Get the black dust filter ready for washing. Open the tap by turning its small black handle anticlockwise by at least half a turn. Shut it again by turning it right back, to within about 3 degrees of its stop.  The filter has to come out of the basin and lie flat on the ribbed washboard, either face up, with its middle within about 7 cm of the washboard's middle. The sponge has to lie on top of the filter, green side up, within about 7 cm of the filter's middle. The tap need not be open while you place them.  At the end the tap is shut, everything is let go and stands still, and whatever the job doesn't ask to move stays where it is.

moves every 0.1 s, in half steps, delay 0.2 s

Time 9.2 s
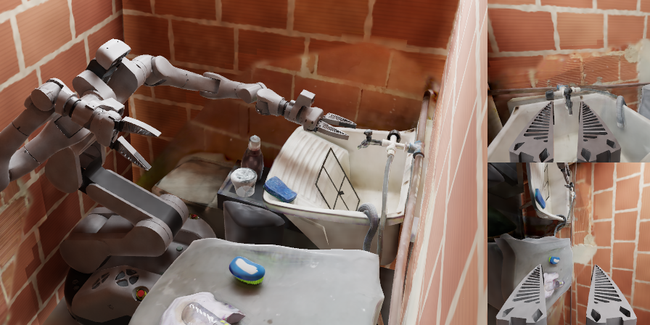C534 R438701553587536467532407485119e314735561 L595738647587508451451508413063e466736755

L507500495
L503498497
hold
hold
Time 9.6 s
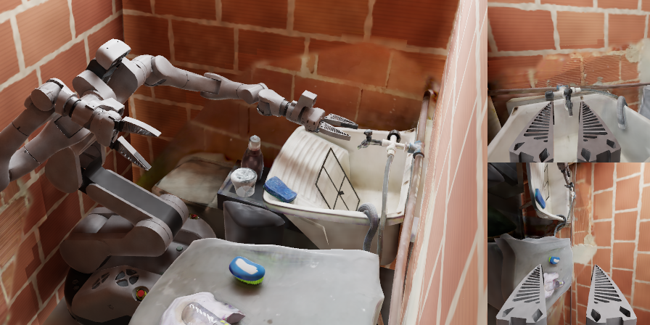C534 R438701553587536467532407485119e314735561 L596739647587508451451508413063e467736754

hold
L510496492502510499494
L519490487504520499494
L525484498504518499500
L527482499504518499500
L526484495504520499500
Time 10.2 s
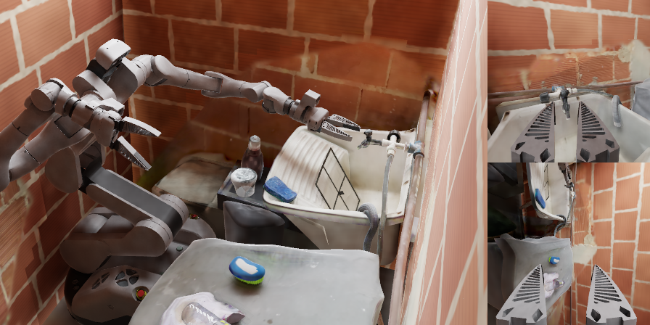C534 R438701553587536467532407485119e314735561 L598738644581509442442510419057e468733754

L526482497504518499500
L517484500502510499500
L514484497502510499500
L514490493502514499500
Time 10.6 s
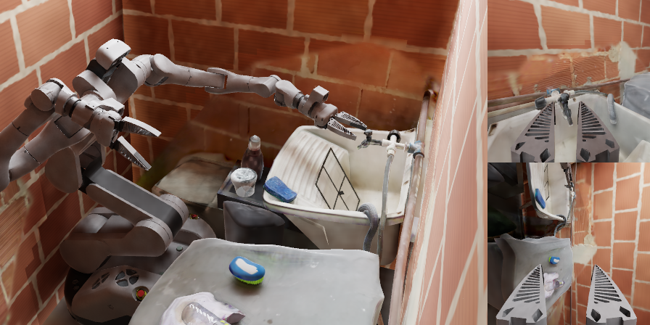C534 R438701553587536467532407485119e314735561 L602736643574511433432512427057e471728753

L519486495502514499500
L518484496502512499500
L513484495501508497500
L511490494501508497493
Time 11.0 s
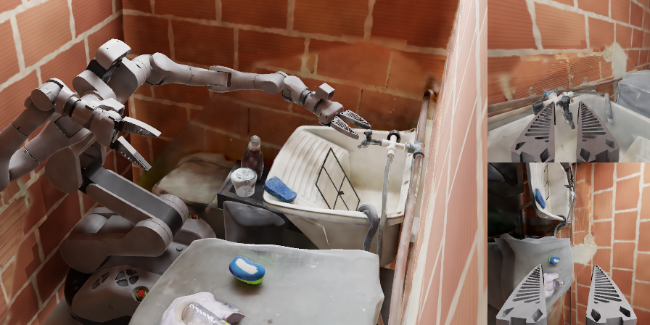C534 R438701553587536467532407485119e314735561 L605735641567513426425513435057e474725750

L507496491502508499493
L508494493500508500500
L507494491500508500500
L508496493500506500500
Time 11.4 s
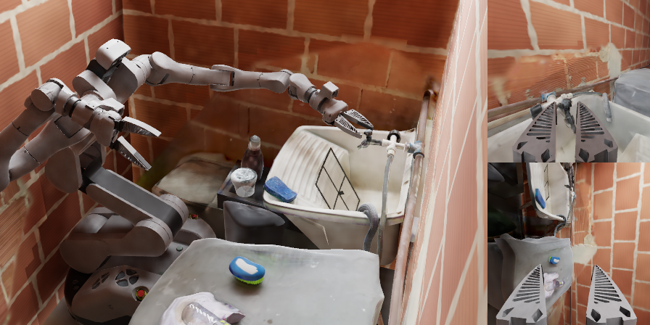C534 R438701553587536467532407485119e314735561 L606734640562513423422514439050e476723747

L507496491502506499500
L504496494
L504494494500504500500
L505498492500506500500
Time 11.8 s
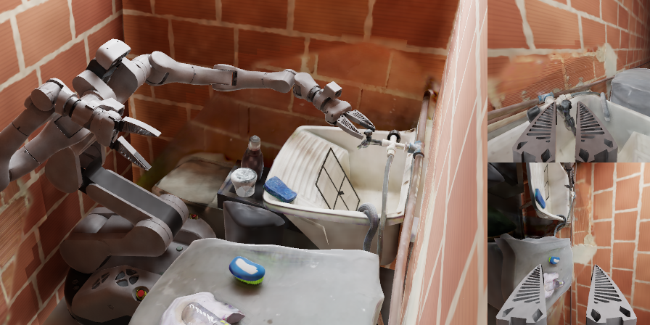C534 R438701553587536467532407485119e314735561 L607734638559514421419515442050e478721743

L507498491500506500500
L507496491499506498500
L505496492501506497500
L505498492502506499500
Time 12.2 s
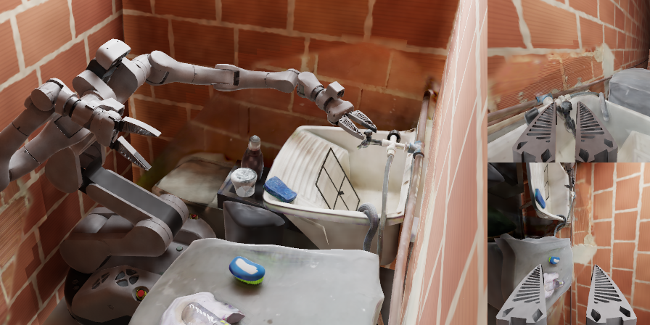C534 R438701553587536467532407485119e314735561 L608735637556514418417515446050e480719740

L505494492500506500500
L504494494
L503496497
hold
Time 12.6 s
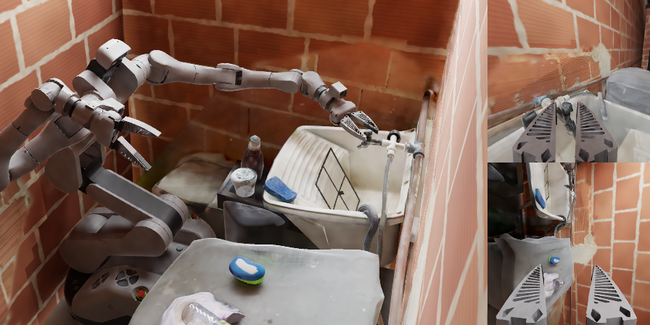C534 R438701553587536467532407485119e314735561 L609734636553514416415515449050e482717736

hold
hold
L499500498502502499495
L499500498502502499495
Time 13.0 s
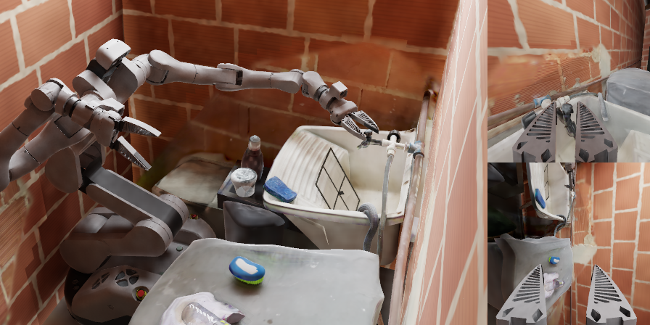C534 R438701553587536467532407485119e314735561 L609734635553514416415515449050e482717736

L502496499500500500495
L500500500500500500495
L500500500500500500495
L500500500500500500495
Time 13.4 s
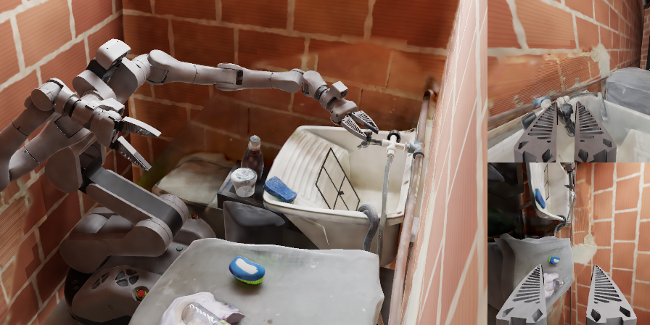C534 R438701553587536467532407485119e314735561 L609734635552515416415516450041e483716735

L500500500500500500495
L500500500500500500495
L500500500500500500495
L500500500500500500495
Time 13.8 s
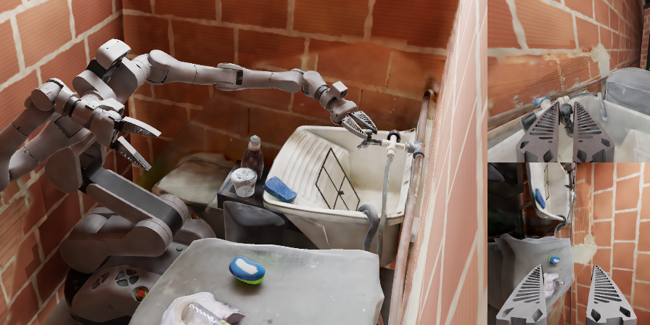C534 R438701553587536467532407485119e314735561 L609734635552515416415516450034e483716735

L500500500500500500495
L503500501500500500495
L503500501500500500495
L503500501500500500495
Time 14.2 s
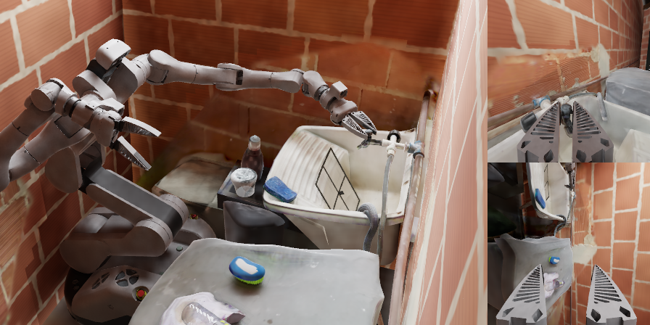C534 R438701553587536467532407485119e314735561 L609734635552515416415516450030e482716735

L501500502500496500509
L501500502500492500500
L501502504498488501500
L501502504496486501500
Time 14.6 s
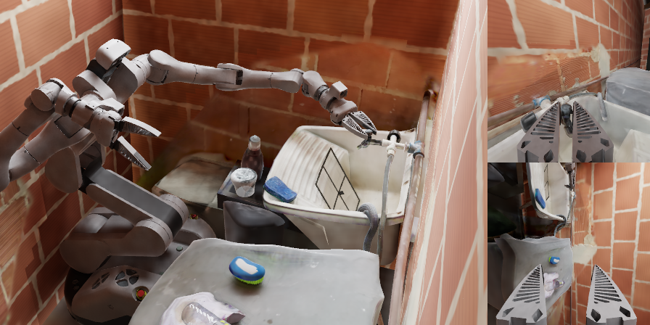C534 R438701553587536467532407485119e314735561 L609734635554515417416516448030e482717737

L501502504496482499500
L500502506496478499500
L500502506496474499500
L500502506494470500500
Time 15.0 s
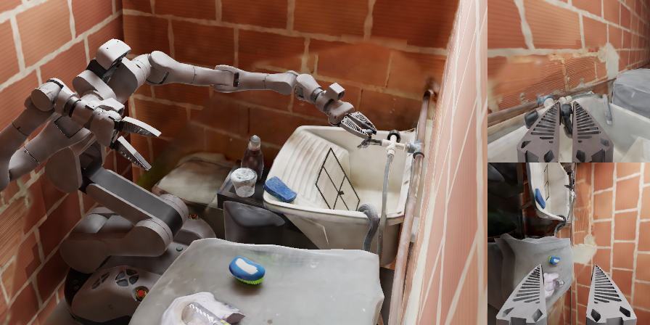C534 R438701553587536467532407485119e314735561 L609734635564512424423514438030e479723741

L499502504494468500500
L499504504494470502500
L499504503494470502500
L499502503494470500500
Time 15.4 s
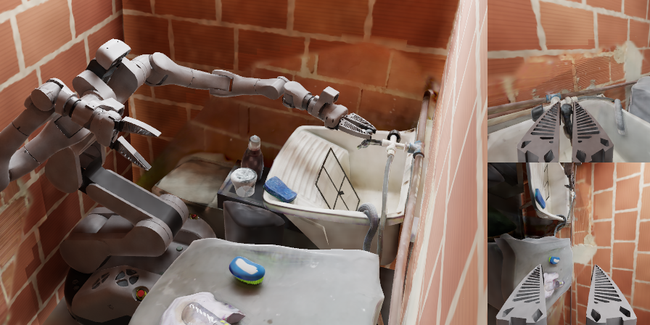C534 R438701553587536467532407485119e314735561 L610734637579510439438511422030e476729743

L498502501494470500500
L500502500494470500500
L499502498494470502500
L499502498494470502500
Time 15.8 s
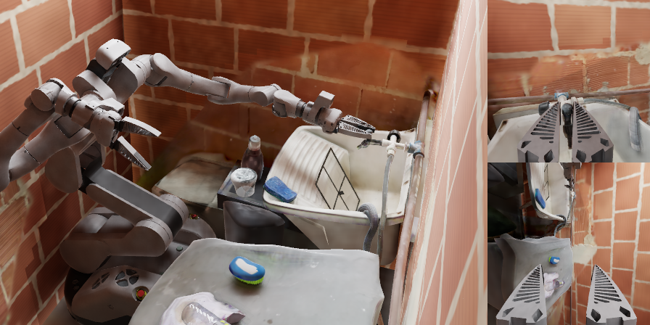C534 R438701553587536467532407485119e314735561 L610734638590507457457507410030e476735737

L499502498494470500500e503532433
L499502498494468500500e503528427
L499504498494468500500
L499502498494470500500
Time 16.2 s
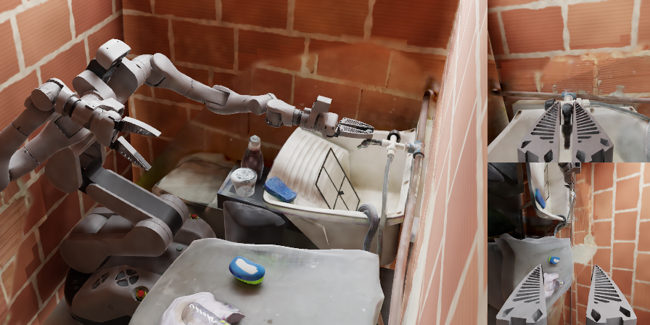C534 R438701553587536467532407485119e314735561 L610734638597506478478503403030e477740726

L499502498494470500500
L499500498494470502500e493508405
L499500498494470502500e489502398
L499504496492468501500
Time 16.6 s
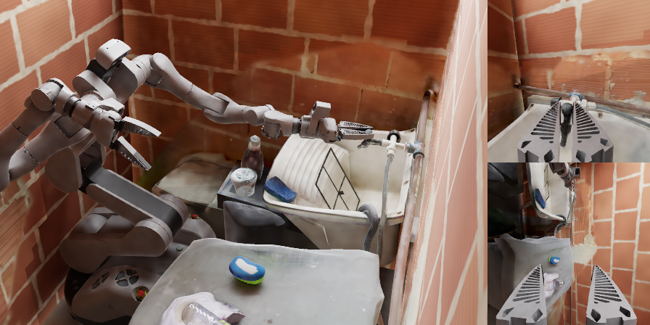C534 R438701553587536467532407485119e314735561 L610734639600506499499500400029e478741710

L499502498494472500500
L499500498494478502500
L501496497496484501500e488478436
L499498496496488501500
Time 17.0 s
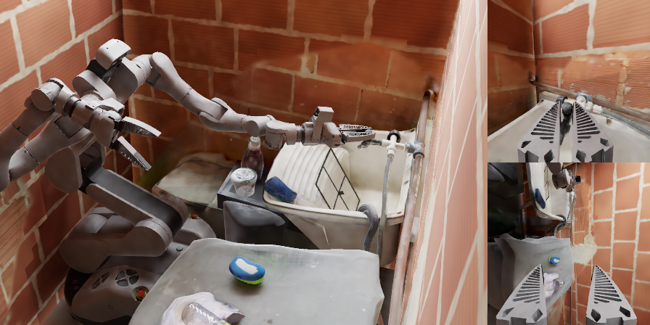C534 R438701553587536467532407485119e314735561 L610735640598506518518496402029e476738693

L499498496497494499533
L499496496499498498533
L500496500500500500519
hold
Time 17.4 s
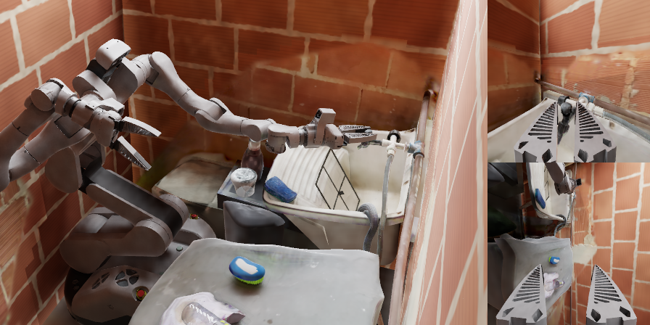C534 R438701553587536467532407485119e314735561 L610735640597507523523495403059e475736687

hold
hold
hold
hold
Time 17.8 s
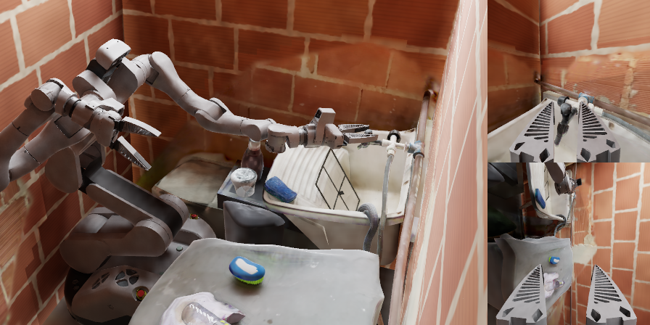C534 R438701553587536467532407485119e314735561 L610734640597507523523495403061e475737689

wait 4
L501500497502510499500
L503500497504522499500
L502508499506532500500
L501512502509534501500e482572579
L500512506510536498500e481560577
L495516498509538501500
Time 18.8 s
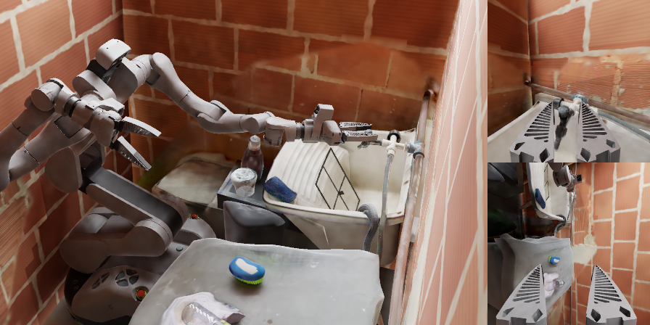C534 R438701553587536467532407485119e314735561 L611732638600506503504497400061e474745700

L497514503509536501500
L500508506510534498500
L500508506510536498500
L500506506509536501500
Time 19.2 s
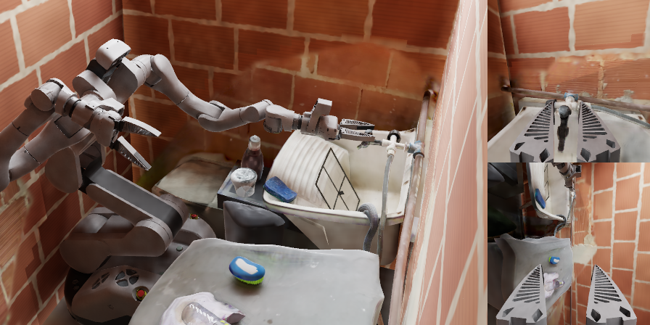C534 R438701553587536467532407485119e314735561 L611733636597506477477503403061e473750716

L501506508509536501500
L500504506510536498500
L503500509508534497500
L503500509508534499500
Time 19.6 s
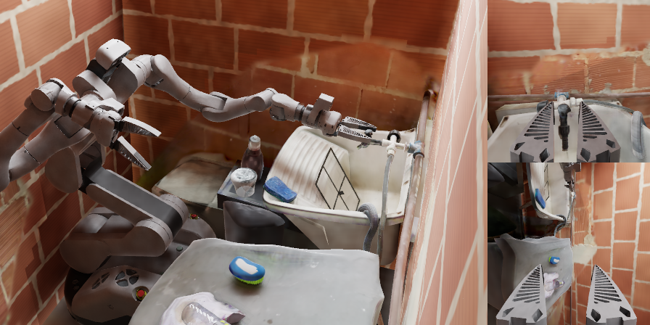C534 R438701553587536467532407485119e314735561 L610734635587508452451508413061e473746731

L502500506508536499500
L505496507508536499500
L505496507508534497500
L505492509508534497500
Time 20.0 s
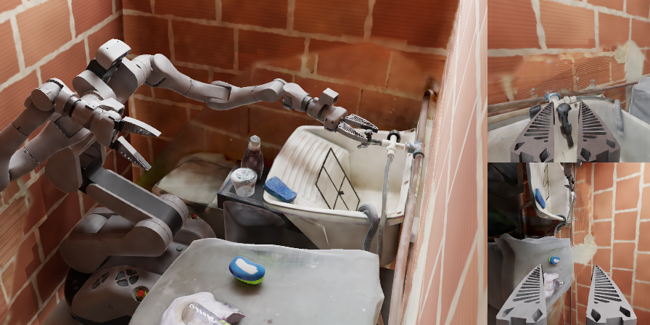C534 R438701553587536467532407485119e314735561 L609735635571511431430511429061e476736738

L505494507508530497495
L507488508506526498495
L504490501501516497495
L506488500499504498495
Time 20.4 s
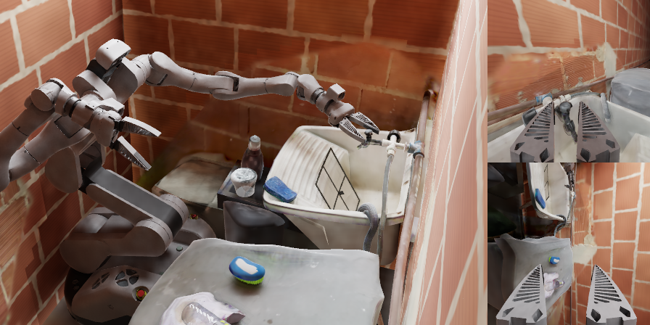C534 R438701553587536467532407485119e314735561 L609736635554515417416515448056e480726736

L501500496502502499495
L499506496502502499495
L497504497502500499495
L496504495502500499495
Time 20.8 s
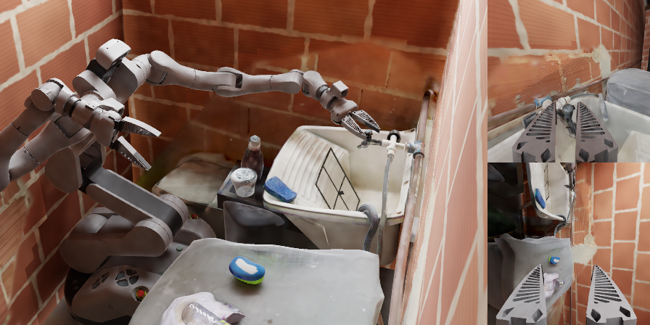C534 R438701553587536467532407485119e314735561 L610734636553514416415515449049e482722734

L500506500501500502495
L501504502500500500495
L499500498500500500495
L499500498500500500495
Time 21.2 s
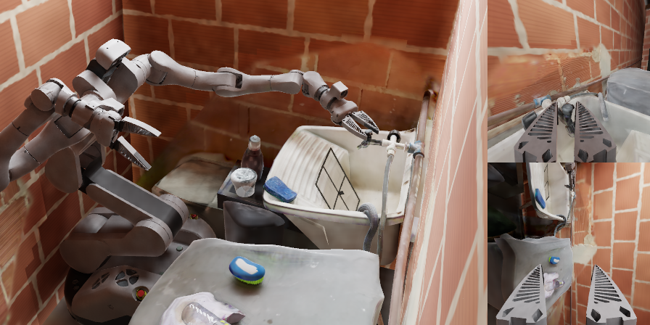C534 R438701553587536467532407485119e314735561 L610734636553514416415515449041e482722734

L500500500500500500495
L500500500500500500495
L500500500500500500495
L501500502500500500495
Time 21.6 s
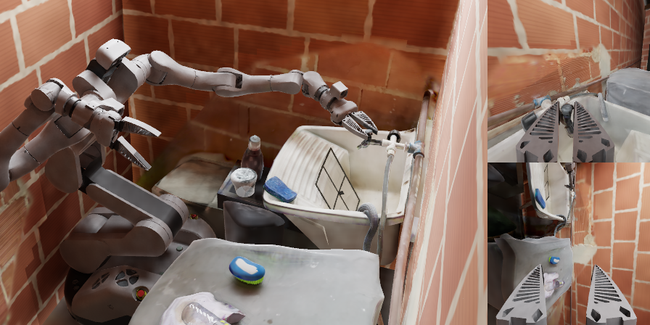C534 R438701553587536467532407485119e314735561 L609734635553514416415515449034e482722734

L503500501500500500495
L503500501500500500495
L503500501500500500495
L501500504500496500509
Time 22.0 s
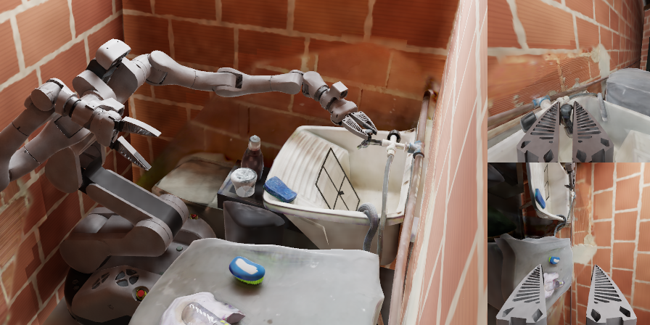C534 R438701553587536467532407485119e314735561 L609734635552514416415515450031e482722734

L501500504500492500500
L501500504497488499500
L501500504496486499500
L502502506496480501500
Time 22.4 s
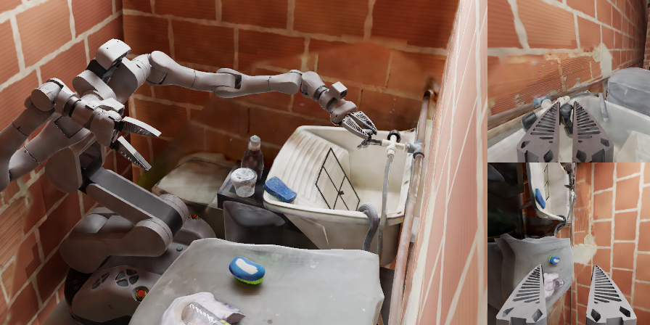C534 R438701553587536467532407485119e314735561 L609734635556514418417515446031e480725736

L500502506496478501500
L498502507496474499500
L500504506494470500500
L500504506494468500500
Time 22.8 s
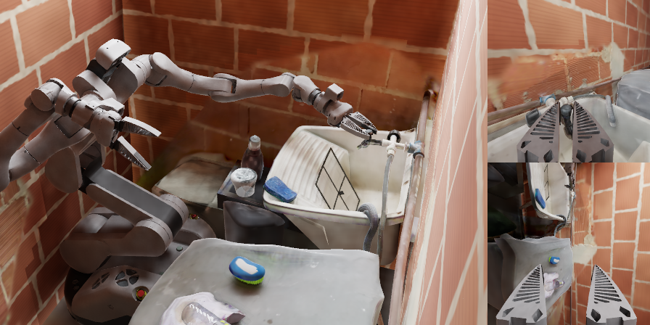C534 R438701553587536467532407485119e314735561 L610734636568512427427514434031e477733739

L500504506494468500500
L501504504492468501500
L501504504492470503500
L501504504494470502500
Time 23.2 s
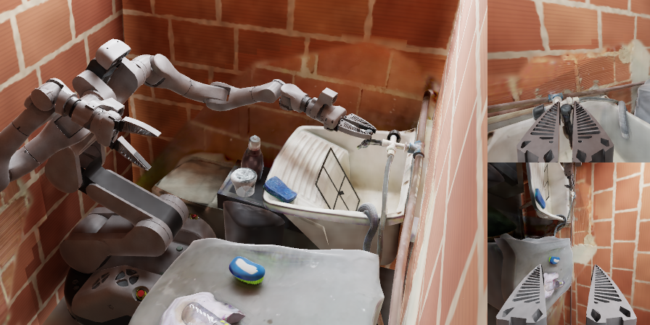C534 R438701553587536467532407485119e314735561 L610734637582508444443510418031e474742736

L501504504494468500500
L501502504494468500500
L501502504494468500500
L503502501496472501500
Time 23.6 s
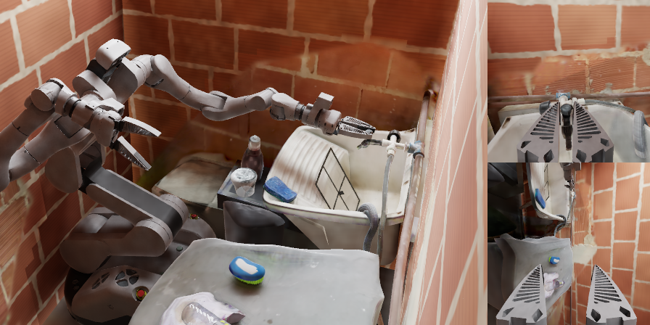C534 R438701553587536467532407485119e314735561 L610734637593506463462506408031e473748727

L504502501496476501500
L504502501496484501500
L503502501496488501500
L503502501498494501531
